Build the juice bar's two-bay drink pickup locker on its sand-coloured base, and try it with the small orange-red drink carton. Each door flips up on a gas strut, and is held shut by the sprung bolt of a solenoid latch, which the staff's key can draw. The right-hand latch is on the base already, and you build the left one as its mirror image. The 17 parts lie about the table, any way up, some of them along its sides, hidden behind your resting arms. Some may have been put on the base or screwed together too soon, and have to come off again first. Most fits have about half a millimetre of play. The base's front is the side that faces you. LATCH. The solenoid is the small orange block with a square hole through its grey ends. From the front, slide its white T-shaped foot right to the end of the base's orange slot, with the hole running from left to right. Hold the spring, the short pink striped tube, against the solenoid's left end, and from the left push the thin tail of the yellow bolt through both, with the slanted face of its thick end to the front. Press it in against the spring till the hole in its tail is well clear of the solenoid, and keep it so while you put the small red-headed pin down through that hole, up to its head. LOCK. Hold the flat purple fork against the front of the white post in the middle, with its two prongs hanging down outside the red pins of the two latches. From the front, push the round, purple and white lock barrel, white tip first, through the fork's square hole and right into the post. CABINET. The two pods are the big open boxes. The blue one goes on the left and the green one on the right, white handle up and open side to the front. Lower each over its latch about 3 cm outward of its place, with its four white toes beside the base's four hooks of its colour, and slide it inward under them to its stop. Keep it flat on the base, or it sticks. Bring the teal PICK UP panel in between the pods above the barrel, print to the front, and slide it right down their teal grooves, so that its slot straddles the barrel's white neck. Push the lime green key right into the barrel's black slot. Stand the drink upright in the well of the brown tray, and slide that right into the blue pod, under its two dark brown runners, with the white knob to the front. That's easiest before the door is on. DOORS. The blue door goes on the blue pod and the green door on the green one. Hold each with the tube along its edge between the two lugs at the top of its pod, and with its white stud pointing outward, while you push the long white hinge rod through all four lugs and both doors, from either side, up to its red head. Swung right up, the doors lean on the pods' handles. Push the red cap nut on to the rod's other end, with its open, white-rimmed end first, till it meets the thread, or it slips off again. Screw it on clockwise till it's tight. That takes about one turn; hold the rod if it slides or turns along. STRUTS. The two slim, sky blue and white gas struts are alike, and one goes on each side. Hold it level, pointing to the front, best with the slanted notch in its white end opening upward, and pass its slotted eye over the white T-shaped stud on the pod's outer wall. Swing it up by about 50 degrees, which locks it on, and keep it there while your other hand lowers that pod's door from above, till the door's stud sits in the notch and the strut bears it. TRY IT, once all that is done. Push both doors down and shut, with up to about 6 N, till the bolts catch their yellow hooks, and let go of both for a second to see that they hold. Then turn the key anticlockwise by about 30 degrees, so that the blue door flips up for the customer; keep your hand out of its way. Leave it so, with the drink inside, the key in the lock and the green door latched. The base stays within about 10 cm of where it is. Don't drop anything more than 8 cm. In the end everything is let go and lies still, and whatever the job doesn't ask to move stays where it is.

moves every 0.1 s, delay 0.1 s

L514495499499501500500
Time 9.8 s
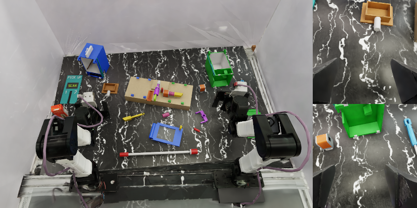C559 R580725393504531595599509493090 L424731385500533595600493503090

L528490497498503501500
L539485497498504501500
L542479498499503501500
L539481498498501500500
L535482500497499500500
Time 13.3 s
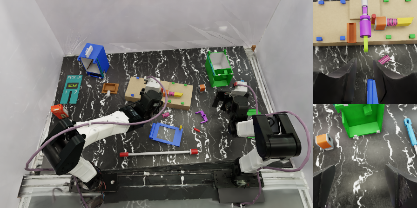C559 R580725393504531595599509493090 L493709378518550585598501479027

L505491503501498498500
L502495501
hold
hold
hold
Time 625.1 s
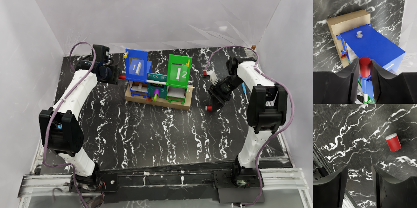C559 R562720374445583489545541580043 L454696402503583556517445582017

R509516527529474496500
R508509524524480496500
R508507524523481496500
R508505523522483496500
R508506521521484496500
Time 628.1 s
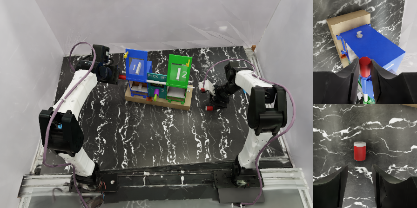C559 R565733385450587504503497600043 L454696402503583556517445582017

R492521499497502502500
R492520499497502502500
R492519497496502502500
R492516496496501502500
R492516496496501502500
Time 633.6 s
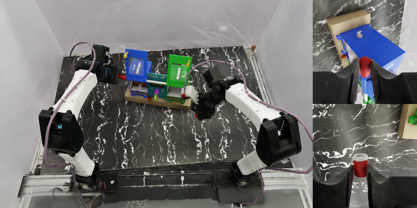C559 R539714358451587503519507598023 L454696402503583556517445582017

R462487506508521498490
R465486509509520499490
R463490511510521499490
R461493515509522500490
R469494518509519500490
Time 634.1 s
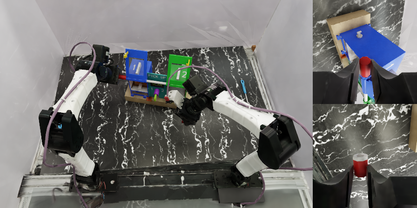C559 R526714353455589509532506594023 L454696402503583556517445582017

R469502523509518501490
R469504530510517501490
R472508537511515502490
R475512540511512503490
R482509544512509504490
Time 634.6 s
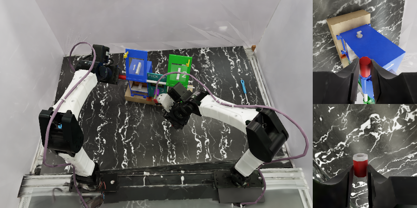C559 R516723354461591514546506589023 L454696402503583556517445582017

R485507545512507505490
R488508543512505504490
R492509542511505503490
R495509539511504503490
R496508536511503503490
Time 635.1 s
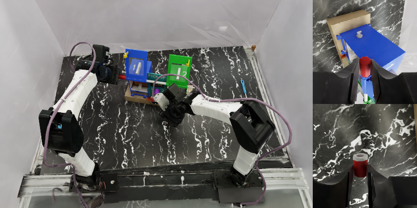C559 R512733361461591517550505586023 L454696402503583556517445582017

R497507532510503503490
R497506529510502502490
R496501526510501502490
R496500524510501502490
R496498523510501502490
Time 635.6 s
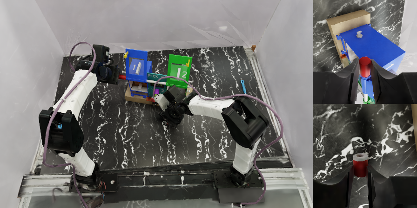C559 R512739364461590518551505586023 L454696402503583556517445582017

R497499523510501502490
R497498522509501502490
R498497522509501501490
R497496522509501501490
R498498522509501501490
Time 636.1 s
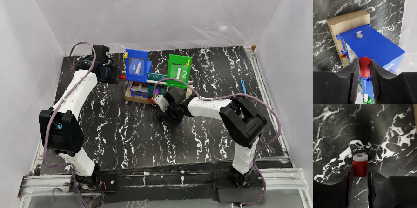C559 R512741364460590519551505586023 L454696402503583556517445582017

R499500521508501501490
R500500519508501500490
R501499518507501500490
R502499517507501499490
R503499517506501499490
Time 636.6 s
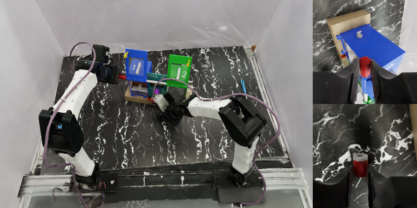C559 R511741365458589520551504586023 L454696402503583556517445582017

R503499517506501499490
R503499515506501499490
R503499512505501499490
R503499509504501498490
R502499506502501499490
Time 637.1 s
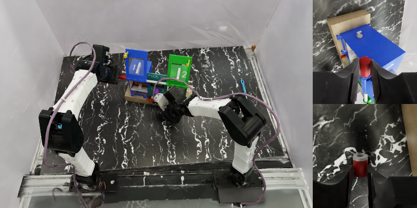C559 R511741368458588523551502586023 L454696402503583556517445582017

R502499504
R502499503
R502499503
R501499503
R501499502
R501499502
R501499502
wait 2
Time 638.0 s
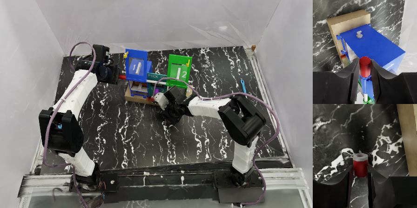C559 R511741369458587525551500586023 L454696402503583556517445582017

hold
hold
hold
R500499498
R500499498
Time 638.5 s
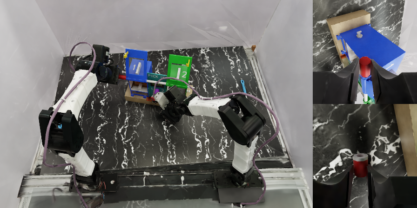C559 R511741370459587525552499586023 L454696402503583556517445582017

R500499498500500500529
R500499498500500500529
R499499498500500500526
R497499496
R496499495
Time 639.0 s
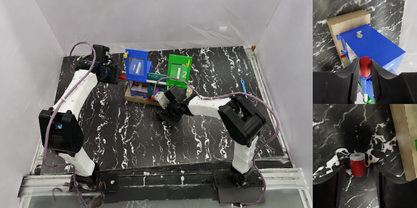C559 R512741370460588527553498585051 L454696402503583556517445582017

R496499495
R497499496
R498500497
R499500497
R499500497
R499500497
R507495492
R514491488
R520488485
R518486488
R513483496506499507500
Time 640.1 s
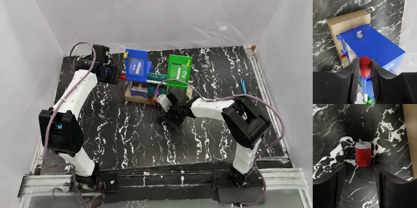C559 R516741365461589523552500585051 L454696402503583556517445582017

R511482501510499513500
R507484504513499517500
R498481512516499521500
R489478518519498524500
R487478520521497525500
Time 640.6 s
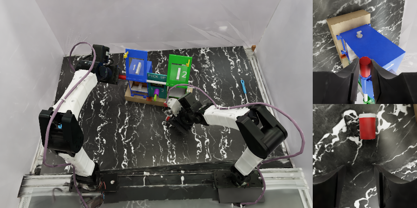C559 R523740360450583527552504585051 L454696402503583556517445582017

R487476520522497526492
R486473522523497527492
R486471522524498528493
R487469521525498529500
R488468520525498530500
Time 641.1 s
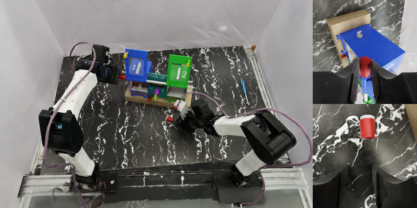C559 R523740360432563537550504586044 L454696402503583556517445582017

R488467519524498531500
R488467519521499525500
R488468518517499518500
R489469516514499512500
R492473515511500509500
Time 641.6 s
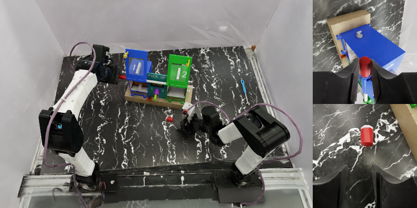C559 R522738361420543542548504587044 L454696402503583556517445582017

R495479512509501507500
R497483511507501505500
R498486510506501504500
R499490507504501503500
R499492505503501502500
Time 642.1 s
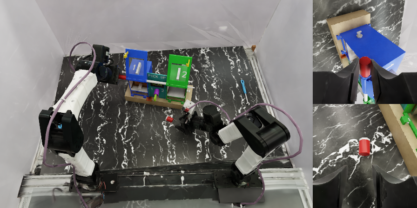C559 R520733364418536545548501588044 L454696402503583556517445582017

R498495503
R499498502
hold
hold
hold
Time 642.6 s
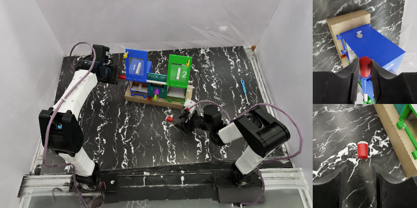C559 R520732364418534546549500587044 L454696402503583556517445582017

R493506504
R488511507
R484514509
R485509509
R485503510503501501500
R487500511504501501500
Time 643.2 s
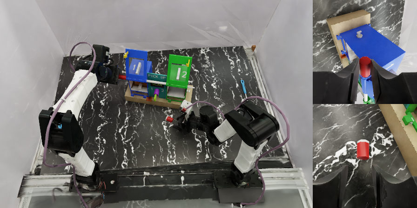C559 R517737366418536545549501587044 L454696402503583556517445582017

R488502510503501501500
R489503508
R491502507
R490502506
R490503506
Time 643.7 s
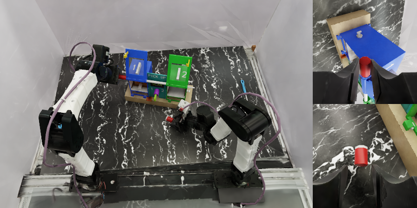C559 R515739368419535546549500587044 L454696402503583556517445582017

R491503505
R493501504
R494499503
R495499502
R495499502
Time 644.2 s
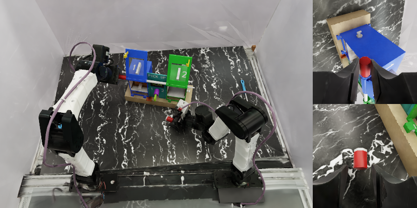C559 R514740369419535547550500587044 L454696402503583556517445582017

R495499502
R496500502
R498501501501500500466
R499501501500500500466
R500501500500500500476
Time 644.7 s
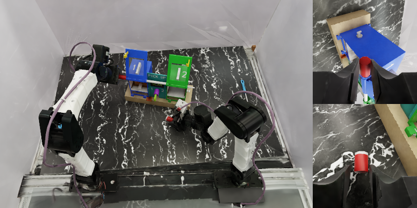C559 R512740369418534547549499587023 L454696402503583556517445582017

R500500500500500500488
R500500500500500500488
R500500500500500500488
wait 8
R501485499
R501470499501500499490
R508457496508499496490
